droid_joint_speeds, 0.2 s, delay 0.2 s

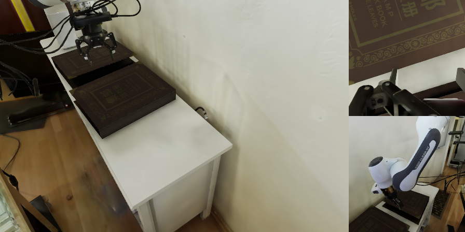R joints 24 43 -1 -104 -19 133 -27, 545 184 110, -11 -30 -95, -91 41 -3, 83. Camera 182 -589 570, 50 52 -69, 70 -72 -3

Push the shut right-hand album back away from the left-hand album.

[-0.10, 0.10, 0.09, 0.05, -0.03, 0.07, -0.32, 0.00]
